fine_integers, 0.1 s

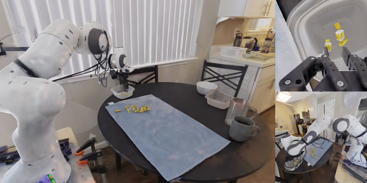R 598 478 42, 12 -2 -99, 28 96 1, 32. Camera 58 -499 528, 51 76 -40, 83 -55 0
59843,47786,4249,4222,29929,-60,3159

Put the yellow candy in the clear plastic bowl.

56160,44487,8988,4397,30236,-202,3164
